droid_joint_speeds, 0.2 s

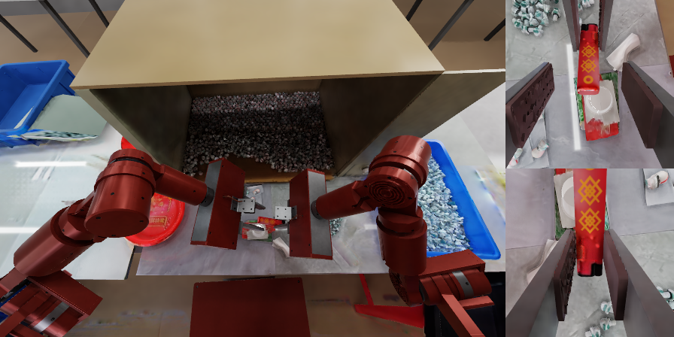R joints 157 -92 -110 -76 45 124 -39, 459 -116 100, 5 33 -94, 99 -14 0, 17. L joints -146 -106 144 -74 -58 85 28, 467 -63 134, -8 -57 -82, -99 14 1, 46. Torso joints 584. Base. Camera 374 -53 589, 45 0 -89, -5 -100 -2

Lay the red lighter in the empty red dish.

[0.00, 0.00, 0.00, 0.00, 0.00, 0.00, 0.00, 0.99, 0.13, -0.14, 0.11, 0.26, 0.14, -0.22, 0.11, 0.58, 0.000, 0.000, 0.000, 0.00]
